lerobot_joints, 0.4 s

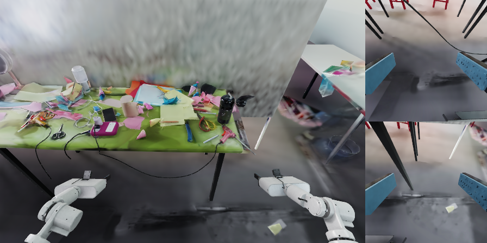R joints -98 76 100 -98 24 45 -14, 522 -419 -38, 75 1 -67, 3 -100 3, 94. L joints -80 -90 105 -99 19 43 -21, 515 411 -41, 75 -1 -66, -1 -100 0, 94. Torso joints 255. Base. Camera 56 -1 730, 75 0 -66, 0 -100 0
{"right_j1.pos": -98.4, "right_j2.pos": 76.2, "right_j3.pos": 100.5, "right_j4.pos": -98.3, "right_j5.pos": 24.1, "right_j6.pos": 44.7, "right_j7.pos": -14.3, "right_grip.pos": 100, "left_j1.pos": -79.7, "left_j2.pos": -89.9, "left_j3.pos": 105.1, "left_j4.pos": -99.4, "left_j5.pos": 18.5, "left_j6.pos": 42.6, "left_j7.pos": -21.3, "left_grip.pos": 100, "t1.pos": 255.0, "forward.pos": 0.0, "left.pos": 0.0, "turn_left.pos": 0.0}

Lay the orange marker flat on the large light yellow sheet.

{"right_j1.pos": -98.4, "right_j2.pos": 76.2, "right_j3.pos": 100.5, "right_j4.pos": -98.1, "right_j5.pos": 24.1, "right_j6.pos": 44.7, "right_j7.pos": -14.3, "right_grip.pos": 100, "left_j1.pos": -77.7, "left_j2.pos": -91.5, "left_j3.pos": 103.6, "left_j4.pos": -103.0, "left_j5.pos": 22.9, "left_j6.pos": 35.1, "left_j7.pos": -21.6, "left_grip.pos": 100, "t1.pos": 255.0, "forward.pos": 0.0, "left.pos": 0.0, "turn_left.pos": 0.0}
